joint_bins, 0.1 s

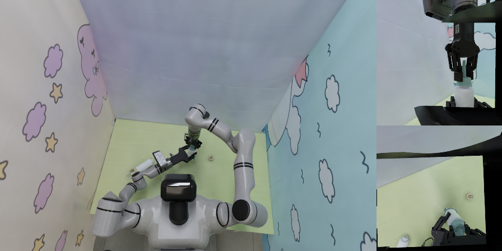R joints 85 91 -123 -60 -99 -97 -100, 370 -66 218, 0 0 -100, -42 -91 0, 29. L joints -16 -123 118 44 -152 -52 145, 370 -66 154, 50 -87 0, -87 -50 -1, 42. Camera -95 -13 1316, 47 -2 -88, -1 -100 2

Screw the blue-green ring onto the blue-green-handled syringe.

127 129 129 127 127 127 162 0 128 128 128 128 128 128 128 0
